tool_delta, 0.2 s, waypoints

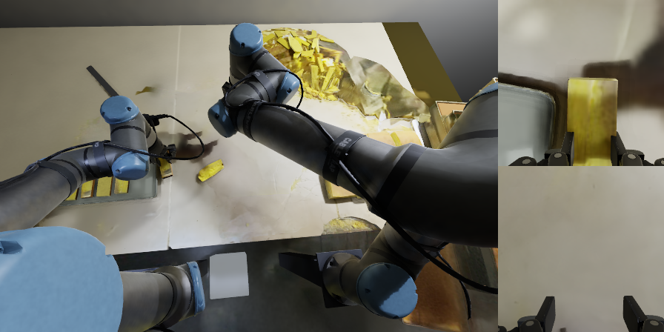R -2 627 467, -1 99 13, 85 8 -52, 64. L -290 718 289, 1 100 0, 96 -1 29, 34. Camera 765, 4 93 36, 100 -4 0

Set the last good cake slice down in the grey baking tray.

R422502497497495516501 L483431499501500511466
